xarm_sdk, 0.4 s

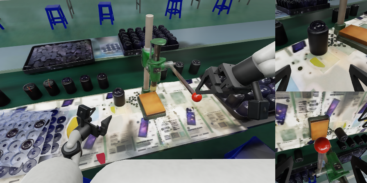R 351 -157 292, 27 41 -87, -30 89 33, 89. L 419 219 81, 87 -46 -19, -47 -88 0, 89. Base. Camera 65 60 583, 70 0 -72, 0 -100 0
right.set_servo_cartesian([350.6, -157.1, 291.9, 159.1, 21.6, -169.5])
right.set_gripper_position(839)
left.set_servo_cartesian([418.6, 219.4, 80.5, -179.0, -79.3, -29.0])
left.set_gripper_position(843)
base.move(0.0, 0.0, 0.0)

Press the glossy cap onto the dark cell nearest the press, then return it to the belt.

right.set_servo_cartesian([350.9, -157.5, 292.0, 159.1, 21.6, -169.5])
right.set_gripper_position(850)
left.set_servo_cartesian([426.2, 210.0, 72.8, -180.1, -79.1, -23.8])
left.set_gripper_position(850)
